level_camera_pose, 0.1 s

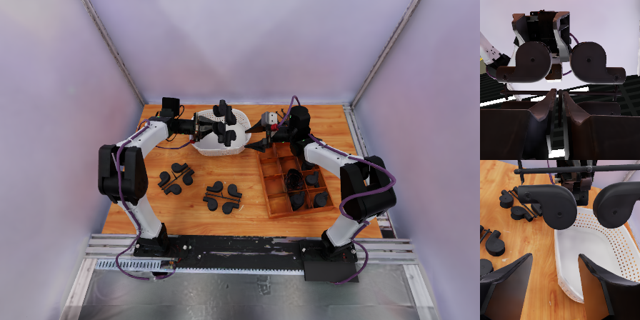R 18 634 467, -99 9 5, 3 -29 96, 53. L -90 592 494, 98 18 4, 2 -32 95, 4. Camera 853, -2 86 51, 100 2 0
R504658367401509505503471596053 L478648374598518504502468595004

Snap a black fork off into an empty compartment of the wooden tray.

R504657367400508505503470595053 L477649373599516502503471596000
